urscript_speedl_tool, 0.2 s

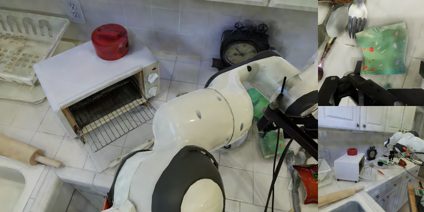R 376 735 370, -2 100 -6, -100 -2 0, 87. Camera 792, -1 83 56, 100 2 0

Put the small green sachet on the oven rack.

speedl(in_tool([-0.003, -0.001, -0.002, 0.00, 0.00, 0.00]), a=5)
rq_move(0)
